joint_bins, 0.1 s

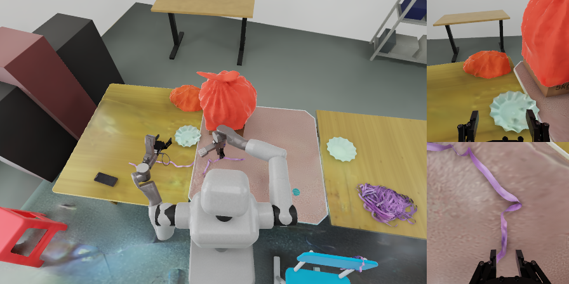R joints 81 7 -98 -64 4 29 75, 460 13 51, -1 2 -100, 90 44 1, 28. L joints 5 12 -31 -127 0 47 -48, 471 338 255, 93 -26 -25, -28 -96 -4, 70. Camera -189 19 1307, 51 3 -86, 1 -100 -2

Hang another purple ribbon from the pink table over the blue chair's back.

130 126 117 130 141 126 119 104 128 128 128 128 128 128 128 255
